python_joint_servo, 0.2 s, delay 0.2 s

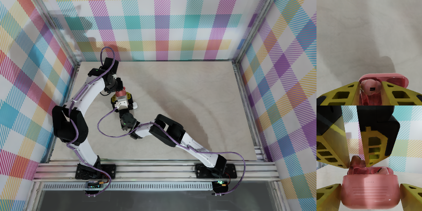R joints 64 152 97 72 49 -13, 388 193 129, 96 22 20, 22 -98 2, 60. L joints -15 102 89 -53 -7 -25, 417 217 157, 42 1 -91, 20 -98 8, 22. Camera -150 -24 942, 50 1 -87, 0 -100 -1
right.servo_j([1.115, 2.654, 1.696, 1.261, 0.859, -0.236])
right.gripper.move(0.060)
left.servo_j([-0.261, 1.779, 1.561, -0.926, -0.117, -0.436])
left.gripper.move(0.022)

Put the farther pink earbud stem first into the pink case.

right.gripper.move(0.019)
left.servo_j([-0.266, 1.773, 1.549, -0.917, -0.118, -0.423])
left.gripper.move(0.019)
